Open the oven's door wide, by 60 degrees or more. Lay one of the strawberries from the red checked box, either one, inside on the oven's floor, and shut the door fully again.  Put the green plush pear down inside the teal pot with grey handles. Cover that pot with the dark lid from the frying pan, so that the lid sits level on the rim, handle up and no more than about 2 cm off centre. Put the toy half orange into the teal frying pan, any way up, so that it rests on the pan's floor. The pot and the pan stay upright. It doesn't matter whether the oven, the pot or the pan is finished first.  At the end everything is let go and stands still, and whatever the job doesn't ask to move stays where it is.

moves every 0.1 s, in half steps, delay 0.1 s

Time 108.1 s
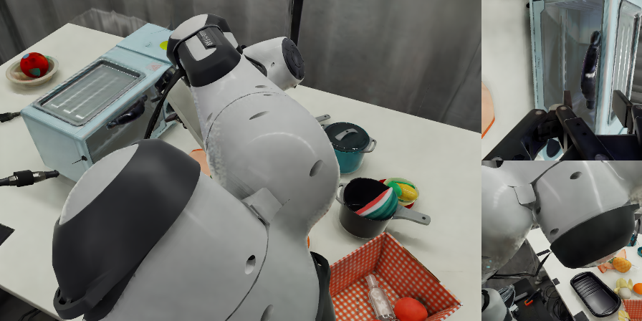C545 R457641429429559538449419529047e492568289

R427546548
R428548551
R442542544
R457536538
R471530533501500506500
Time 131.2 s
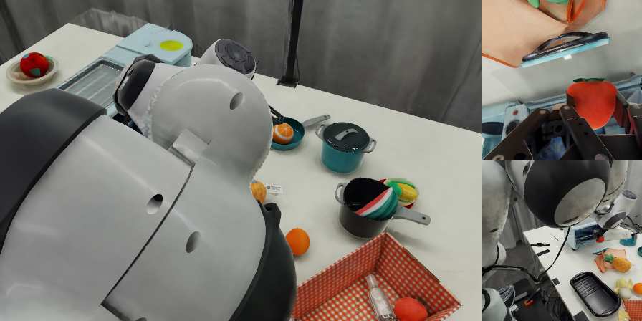C545 R460661421459584535428494430041e483559291

R442508559519496514490
R439516559521496515490
R439522559521496515490
R429530562523496517490
R444524553519496514490
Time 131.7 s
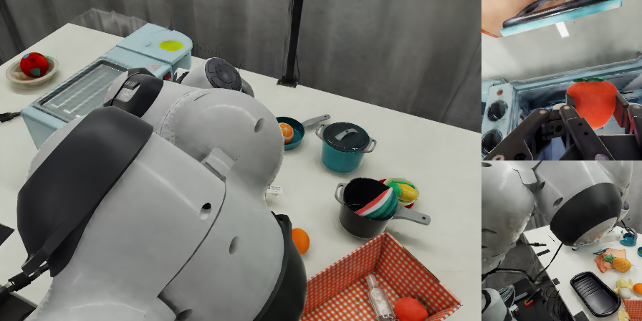C545 R449664428452578540432495427041e487566295

R441528553519496514490
R440530555522496514490
R433532560524496515490
R445526551521498513490
R445524551514500508490
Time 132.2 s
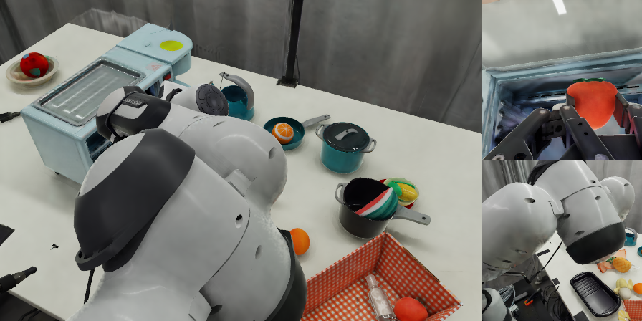C545 R437671434444569546435497424041e490577301

R450520550509500504490
R454518548507502500490
R460518545506502499490
R469518539
R477516535
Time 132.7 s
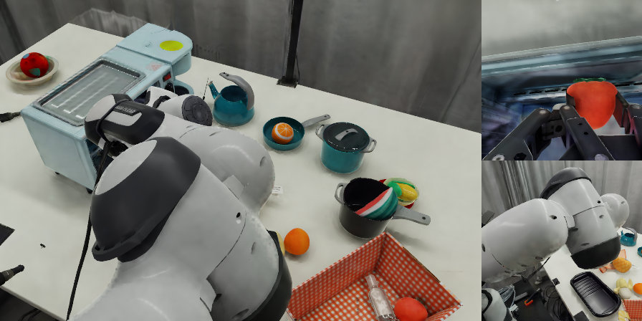C545 R427675440441565548436498423041e489585308

R486516529
R491516526
R493516522
R493516522
R492516521
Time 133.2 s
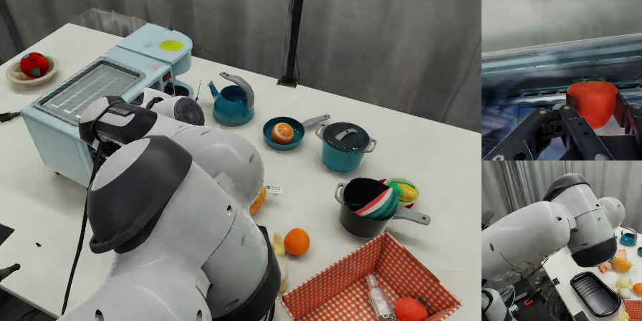C545 R423678442440564548436498423041e486588311

R495514521
R496512519
R500508517
R501506516
R502506514
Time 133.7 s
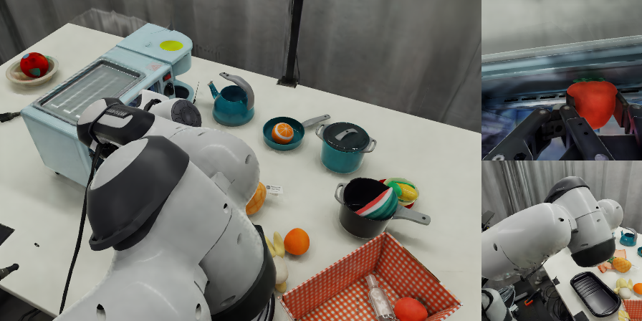C545 R422679443440564548436498423041e485589312

R502504514502502497536
R501504513502502497536
R500504510501502498536
R499502504500502500527
R502502501500502500517
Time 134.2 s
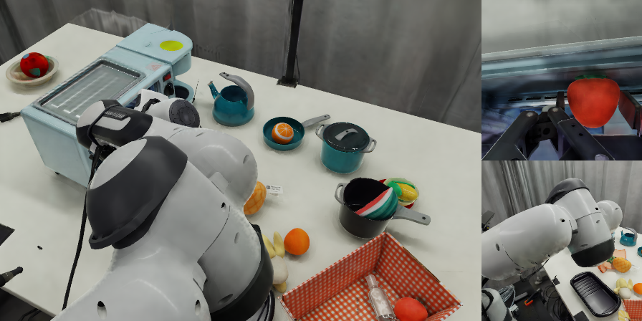C545 R422680445442565549435500424064e485590313

R501500498500502500508
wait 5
R500500497
R498500496
hold
hold
hold
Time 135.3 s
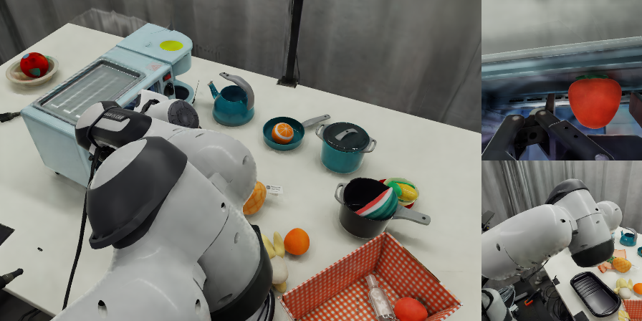C545 R422680445442564550435500424077e485590313

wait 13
R529472474
R557446450
R573440432492504504500
R576446417484508508500
R548466431484506508500
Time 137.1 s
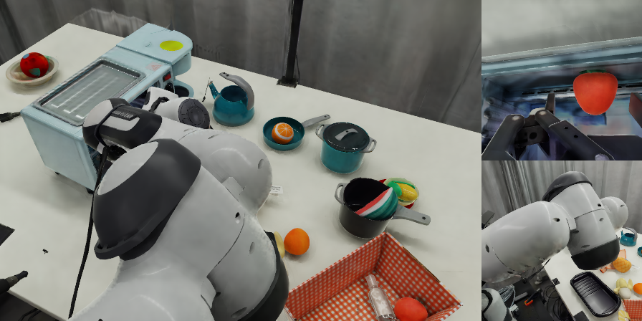C545 R430675441443565551432499426077e489586307

R534482433476512512500
R526492437470518517500
R530498433465524521481
R539498430465526521481
R546498427462528522466
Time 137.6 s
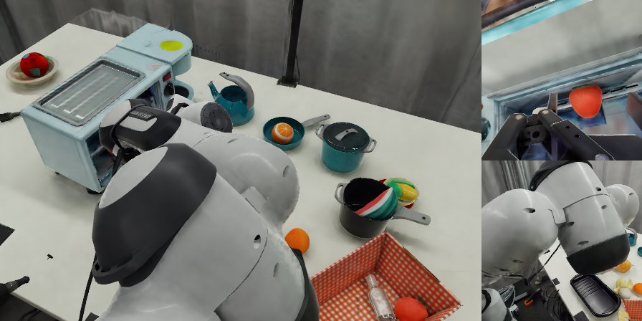C545 R440674429444568547425482437068e493578297

R549500427462528522476
R549498427462528522466
R548500428462528522475
R545498429462528522466
R545498429462528522475
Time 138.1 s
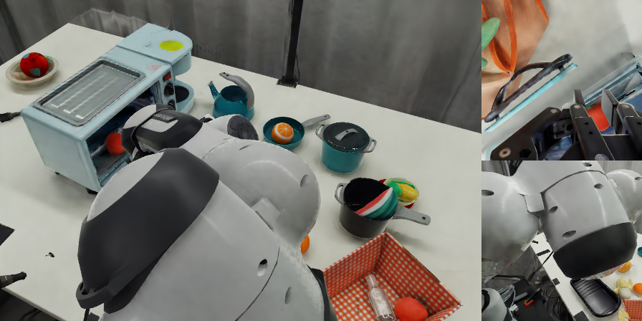C545 R452676415443571542418459460020e495571289

R544496430463526520485
R545496432465526521495
R539498437465526521500
R534502443463528523500
R506520465471522519500
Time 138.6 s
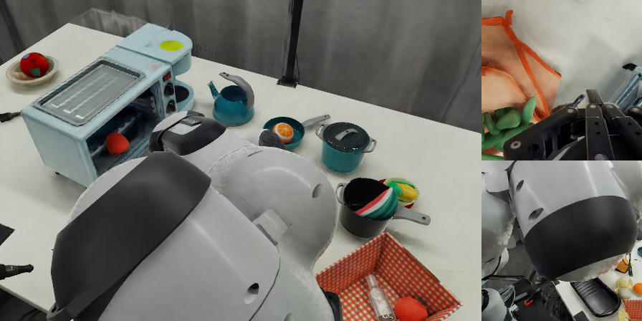C545 R463680400442573535420441491000e494566282

R481536486478516516500
R455542507487508511500
R442544524494502508500
R444534538500500507500
R448528544504500508500
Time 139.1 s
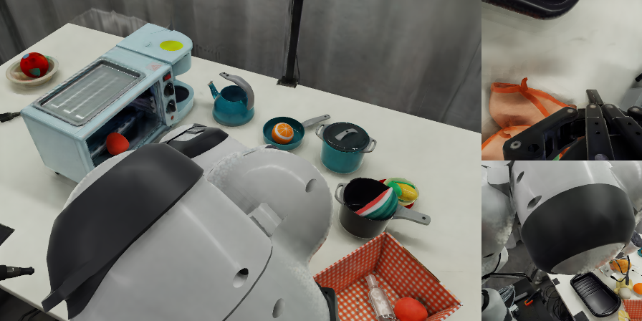C545 R461687396441575531422438504000e493566284

R458522544505500506500
R462520544507502508500
R469496542507502510500
R474474538509500514500
R476442539511500518500
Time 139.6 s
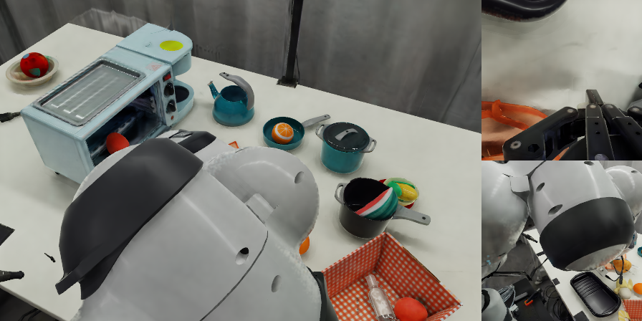C545 R456691398441575531422437505000e493568287

R470418540515500523500
R458392541517498527500
R450380540519498531500
R438380541515496526500
R429384542513496522500e494484488
